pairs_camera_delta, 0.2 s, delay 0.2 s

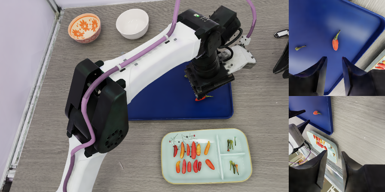R 331 -64 635, -48 29 83, 86 31 40, 27. L 150 -16 722, 34 40 85, 29 82 -50, 30. Camera 704, -20 -45 -87

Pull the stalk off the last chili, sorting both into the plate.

R: grip=+1 | L: position x=+10 y=+6 z=+14 rotation rx=-1.0 ry=-2.2 rz=-4.0 grip=+1
